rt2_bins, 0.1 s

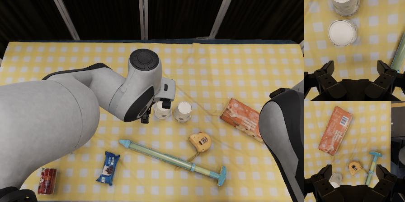R 331 -314 295, -1 0 -100, -100 3 1, 85. L 424 28 105, -1 0 -100, -100 2 1, 85. Camera 150 -12 872, 37 3 -93, 8 -100 0

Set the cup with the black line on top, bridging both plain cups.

0 128 126 128 128 128 128 0 123 139 129 128 128 128 1
